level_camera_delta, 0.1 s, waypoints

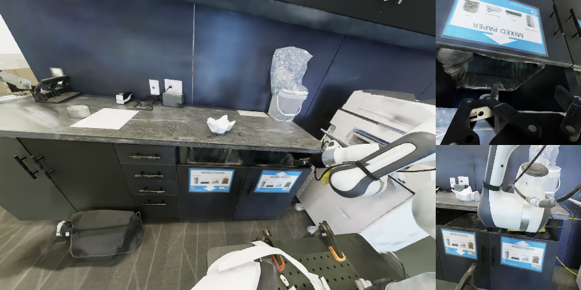R 493 430 571, -24 71 66, -94 -1 -33, 88. Camera 376, 7 54 84, 99 -12 0

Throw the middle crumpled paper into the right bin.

R501499502502500500501
